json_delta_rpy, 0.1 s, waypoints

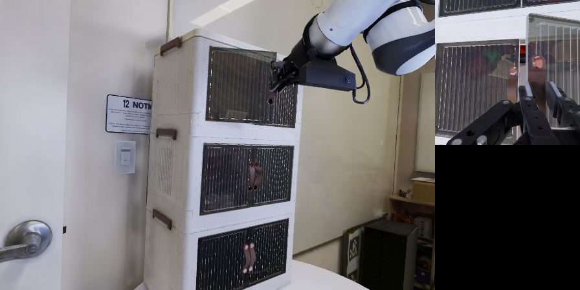R 666 22 681, 88 -23 -41, 25 97 -1, 21. Camera 153 569 540, 82 -57 -3, -57 -82 5

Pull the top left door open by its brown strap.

{"arm": {"position": {"x": -21.7, "y": 18.5, "z": -1.8}, "rotation": {"roll": 0.3, "pitch": 0.8, "yaw": 0.0}, "grip": 0.00}}
